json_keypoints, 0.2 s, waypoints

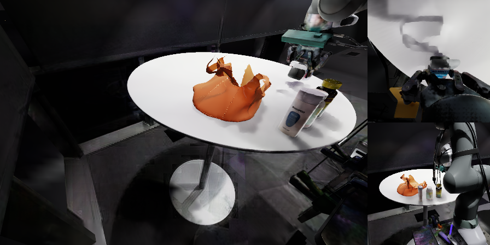R 532 -221 50, -3 -24 -97, 100 -5 -2, 58. Camera 289 524 253, 64 -44 -62, -54 -84 4
{"arm": {"points": [535.8, -191.5, 166.3, 493.2, -218.8, 50.7, 571.1, -222.9, 49.2]}}

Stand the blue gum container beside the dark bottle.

{"arm": {"points": [484.4, -202.2, 199.4, 464.5, -182.9, 81.2, 501.9, -179.5, 81.4]}}
